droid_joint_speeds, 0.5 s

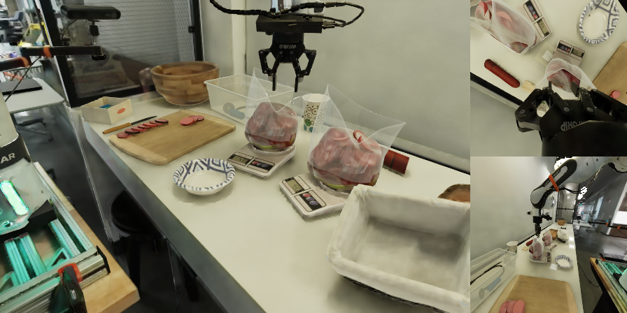R joints -5 25 -13 -103 7 128 -52, 621 -181 202, -1 0 -100, -52 85 1, 54. Camera 1 -667 416, 59 66 -47, 73 -68 -3

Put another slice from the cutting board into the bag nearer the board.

[0.13, -0.26, 0.02, 0.03, -0.09, -0.29, 0.21, 0.40]
